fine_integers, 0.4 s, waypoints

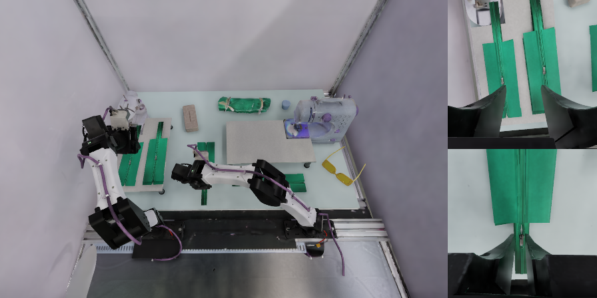R 195 130 29, 49 -1 -87, 1 -100 2, 16. L 287 405 211, 69 -6 -72, -8 -100 0, 54. Camera -183 19 958, 51 2 -86, 0 -100 -2
19493,13036,2891,30251,275,7918,1570,28677,40475,21058,28826,-1109,11567,5366

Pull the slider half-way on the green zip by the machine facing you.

19266,12980,1753,30247,241,7894,1578,28670,40468,21045,28818,-1112,11540,5384
